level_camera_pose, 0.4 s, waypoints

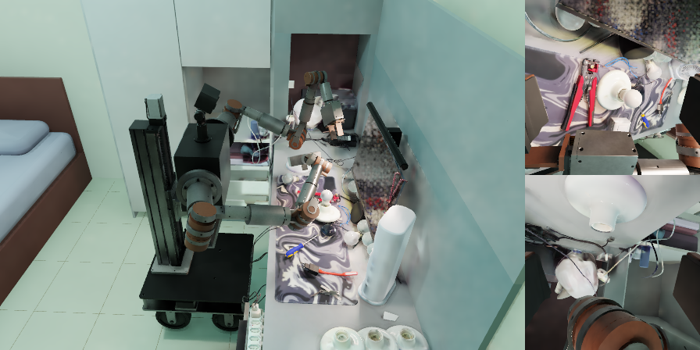R 190 1014 1624, -5 52 85, -98 14 -14, 72. L 349 875 1616, 23 77 -59, 19 -63 -75, 72. Base. Camera 1157, 0 56 83, 100 0 0
R548753656495552585402514486072 L587719654523577441519437425072 B500500500

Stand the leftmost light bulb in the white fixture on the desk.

R548753656496552585402514486072 B499481493
